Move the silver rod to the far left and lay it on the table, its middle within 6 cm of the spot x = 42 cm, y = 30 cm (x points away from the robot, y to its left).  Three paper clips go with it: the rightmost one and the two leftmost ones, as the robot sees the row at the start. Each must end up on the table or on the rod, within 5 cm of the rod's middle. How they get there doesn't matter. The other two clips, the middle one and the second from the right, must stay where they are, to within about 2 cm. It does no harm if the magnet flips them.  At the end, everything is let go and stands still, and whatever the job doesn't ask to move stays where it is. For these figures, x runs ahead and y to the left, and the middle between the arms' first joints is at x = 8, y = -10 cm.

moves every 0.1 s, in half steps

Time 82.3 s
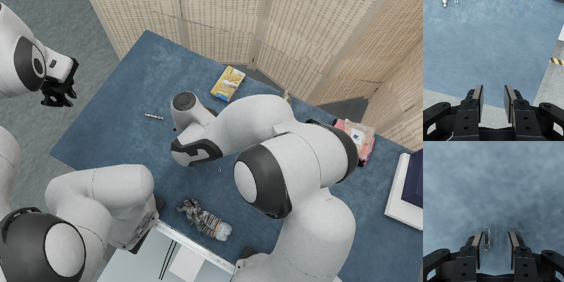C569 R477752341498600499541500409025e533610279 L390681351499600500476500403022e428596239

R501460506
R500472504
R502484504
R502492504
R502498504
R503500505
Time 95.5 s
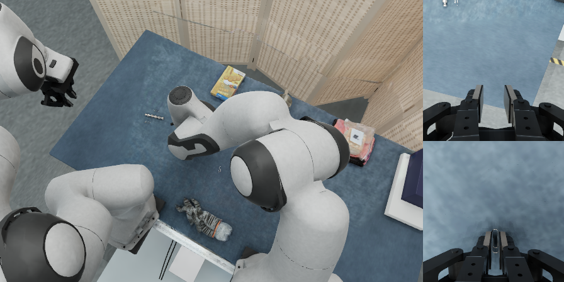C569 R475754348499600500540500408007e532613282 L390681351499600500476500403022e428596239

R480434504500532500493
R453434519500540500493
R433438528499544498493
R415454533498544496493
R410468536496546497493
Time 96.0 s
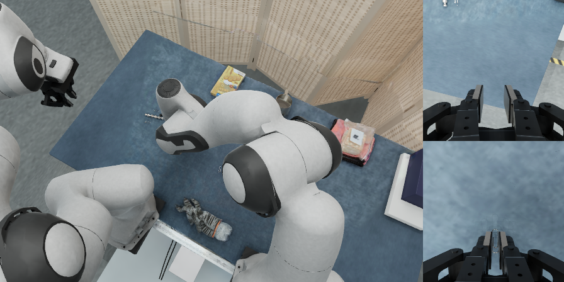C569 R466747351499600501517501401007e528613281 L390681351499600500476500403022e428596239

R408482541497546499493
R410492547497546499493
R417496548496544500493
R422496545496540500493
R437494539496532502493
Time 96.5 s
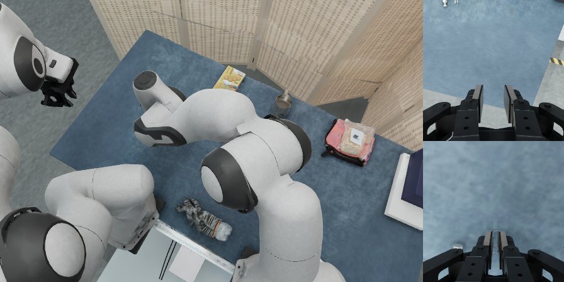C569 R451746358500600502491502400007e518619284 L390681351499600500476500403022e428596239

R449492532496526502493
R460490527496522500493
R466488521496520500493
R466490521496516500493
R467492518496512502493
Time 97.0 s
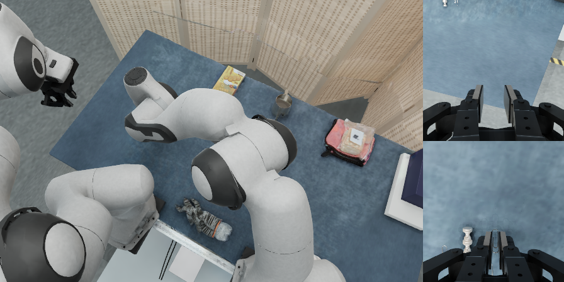C569 R445747361501600502480502402007e514624286 L390681351499600500476500403022e428596239

R470500516496508502493
R474506514496506502493
R481502511496504500493
R486502508
R489500506
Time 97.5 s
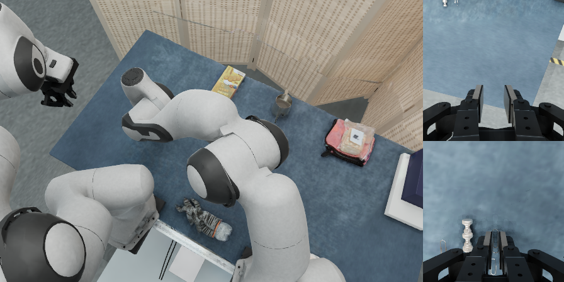C569 R441751363500600501477501403007e511628287 L390681351499600500476500403022e428596239

R491500505
R492496507
R494498506
R492498507
R494496506
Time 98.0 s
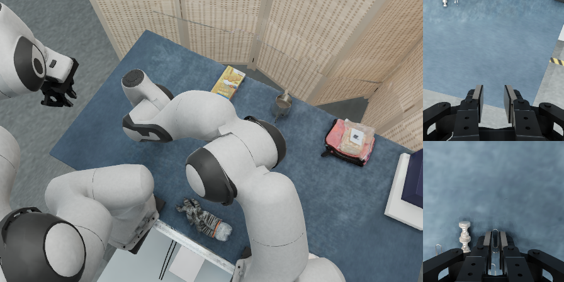C569 R441753363501600500477501403007e511630288 L390681351499600500476500403022e428596239

R492490507
R494488506
R494488506
R494488506
R494488506
R495490503
R496490500
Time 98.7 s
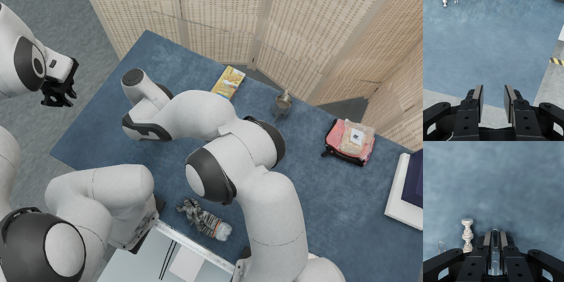C569 R441753364500600501477501403007e511631288 L390681351499600500476500403022e428596239

R497492499
R499494498
hold
hold
hold
hold
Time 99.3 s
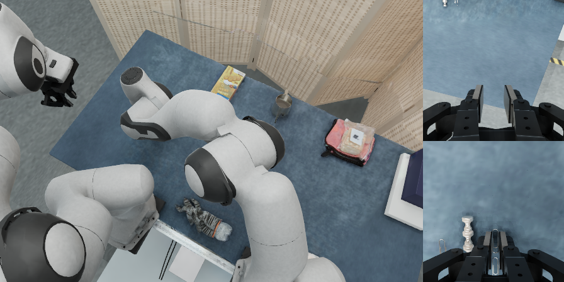C569 R440752364500600500476500403007e510631288 L390681351499600500476500403022e428596239

R502498499500498500515
R502498499500498500515
R502484499500498500515
R502468499500500500506
R502432499
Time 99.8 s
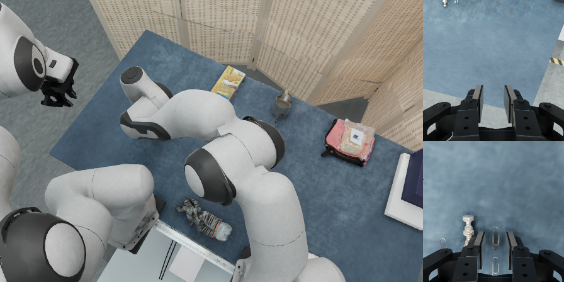C569 R440752364500600500476500403022e510631288 L390681351499600500476500403022e428596239

R501400497
R502370495
R503352494
R507368492
R509390491
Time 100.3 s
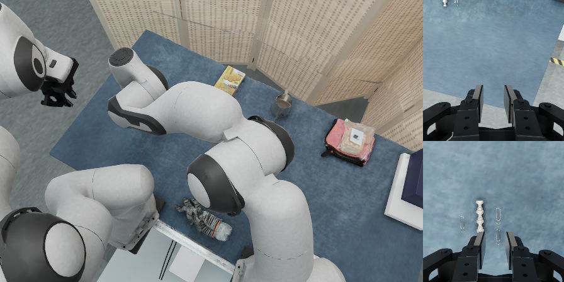C569 R439729365500600500476501403022e512621283 L390681351499600500476500403022e428596239

R510434490
R509472488
R508494489
R508504489
R508504489
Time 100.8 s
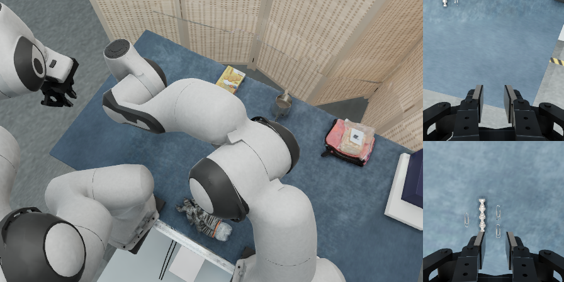C569 R439723365501600501476501403022e513618280 L390681351499600500476500403022e428596239

R506504490
R505502493
R504500495
hold
R500496500
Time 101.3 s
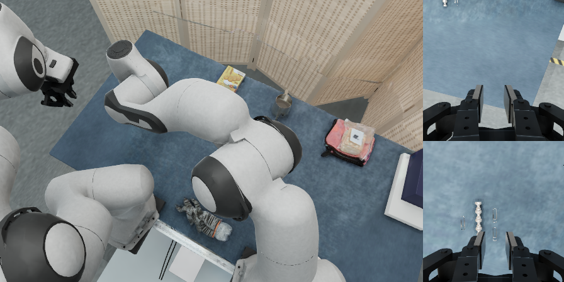C569 R440724363500600499476499403022e514617281 L390681351499600500476500403022e428596239

R500496500
R499496503
hold
hold
hold
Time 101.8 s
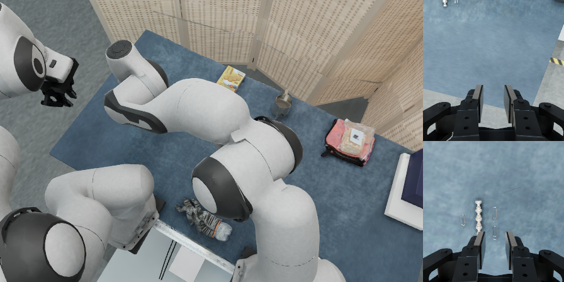C569 R440723363500600500476500403022e515617280 L390681351499600500476500403022e428596239

hold
hold
hold
hold
hold
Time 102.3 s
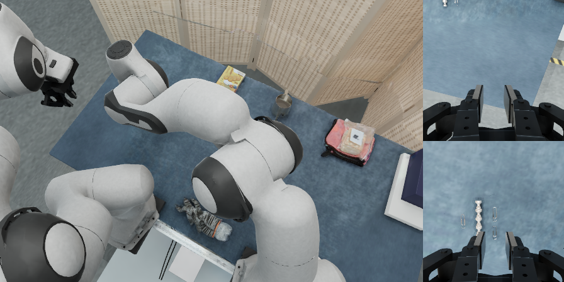C569 R440723363500600500476500403022e515617280 L390681351499600500476500403022e428596239

hold
hold
hold
hold
hold
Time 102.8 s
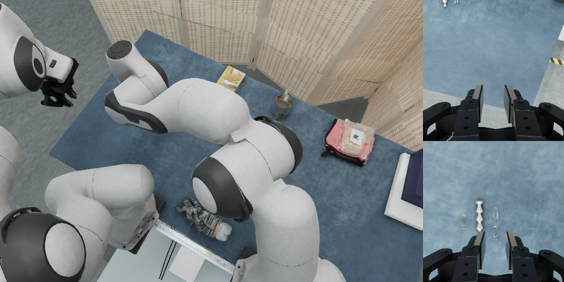C569 R440723364500600500476500403022e515617280 L390681351499600500476500403022e428596239

hold
hold
hold
hold
hold
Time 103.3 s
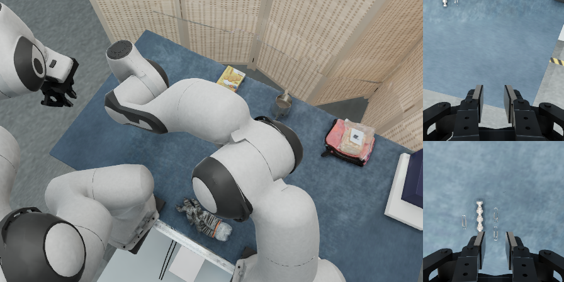C569 R440723364500600500476500403022e515617280 L390681351499600500476500403022e428596239

done
